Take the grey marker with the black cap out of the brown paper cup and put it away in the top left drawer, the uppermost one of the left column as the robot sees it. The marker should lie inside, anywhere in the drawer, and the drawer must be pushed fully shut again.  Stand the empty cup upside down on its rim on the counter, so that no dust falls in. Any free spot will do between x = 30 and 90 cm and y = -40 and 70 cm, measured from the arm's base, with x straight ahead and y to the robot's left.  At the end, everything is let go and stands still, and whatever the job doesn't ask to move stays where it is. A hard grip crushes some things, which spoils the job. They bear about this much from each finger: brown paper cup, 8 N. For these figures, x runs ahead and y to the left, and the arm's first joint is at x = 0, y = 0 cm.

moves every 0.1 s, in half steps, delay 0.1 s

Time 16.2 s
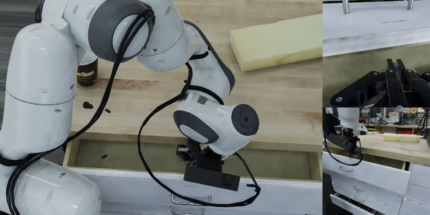C552 R519802436474593527404471507010e472644409

R505546517
R504538508
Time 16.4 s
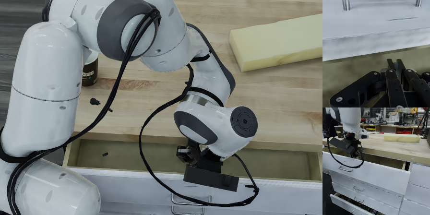C552 R519807438474593527404471507010e474647412

R505532504
R504518499501500498521
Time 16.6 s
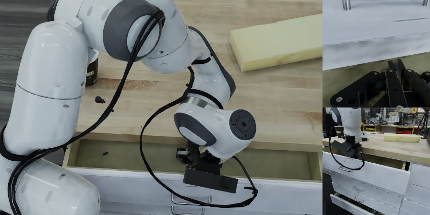C552 R519810439474593527404471507010e475650414

R503508499501500498521
R503502499501500498520
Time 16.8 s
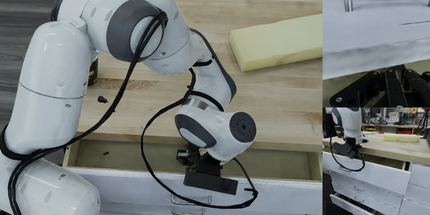C552 R519812439474593528404472507015e476651415

R500502500501500498510
hold
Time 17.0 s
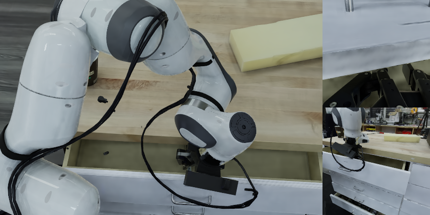C552 R519812439475593528404472507030e476651415

hold
hold
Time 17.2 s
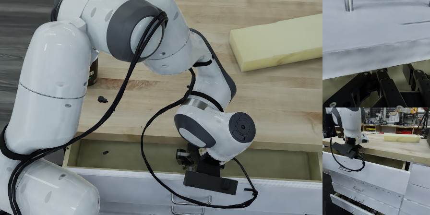C552 R519812439475593528404472507031e476651415

hold
R500462489
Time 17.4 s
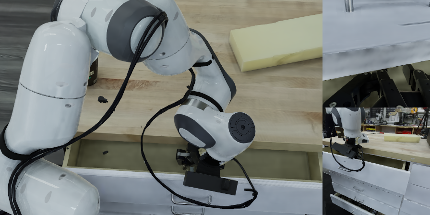C552 R519812439475593528404472507031e476651414

R499424478
R497402465
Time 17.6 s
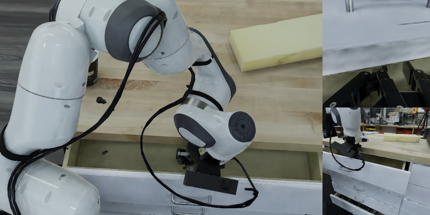C552 R520808438476593528404473507031e474648412

R493414459502500501500
R490442444508502501470
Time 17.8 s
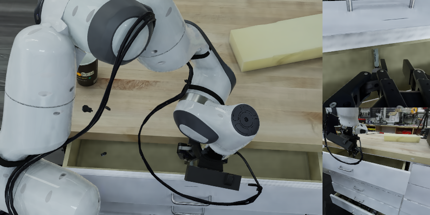C552 R520795433476593529404473507031e470639402

R491452435513504500470
R492480427521506501474
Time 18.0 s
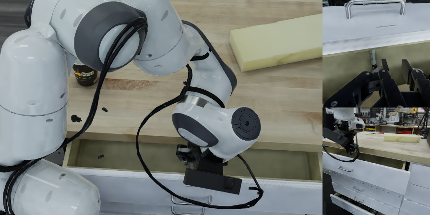C552 R519791428477592533404473507022e469635397

R494502432528506499485
R496534446529506497495
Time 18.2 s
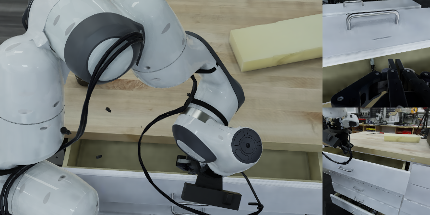C552 R518789421478588541404472507003e470633391

R498548459526508499500
R498554487520506498500
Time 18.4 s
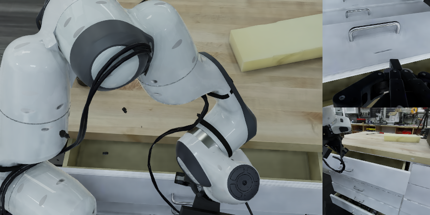C552 R517794414480583553404472507001e477636391

R503552503515504499500
R506536519509502499500
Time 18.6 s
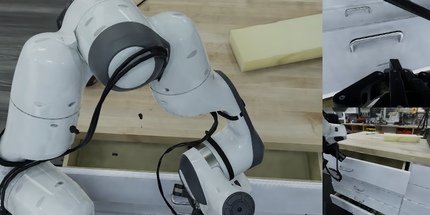C552 R517799413481580557404472507001e481639393

R505526523
R504512531
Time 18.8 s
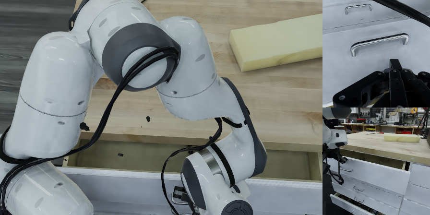C552 R518802415482579559404472507001e484643396

R504506536
R505502546
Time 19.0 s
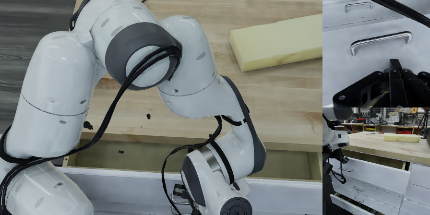C552 R518803418482579558404473507000e484643397

R506500560
R506502568
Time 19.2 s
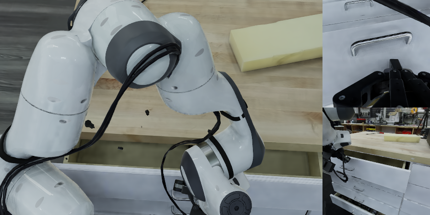C552 R518803422482579558404473507000e483644398

R506502568
R506502561
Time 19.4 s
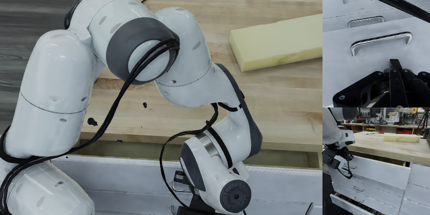C552 R519803428482579559404473507001e482644400

R504502554
R503502546
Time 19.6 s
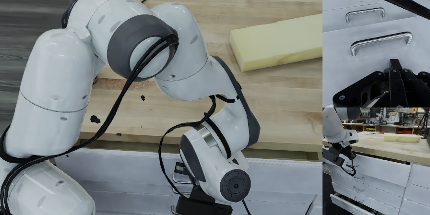C552 R519803434482579559404473507000e481645402

R504502542
R503502533
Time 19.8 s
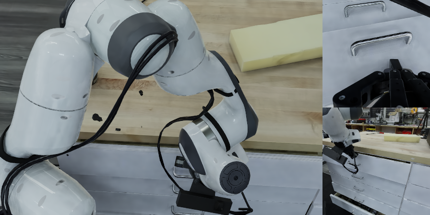C552 R519803439482579559404473507001e481645404

R503502529
R502502524
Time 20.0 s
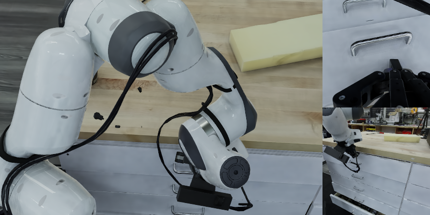C552 R520803442482579559404473507001e480646404

R503502522
R501502522
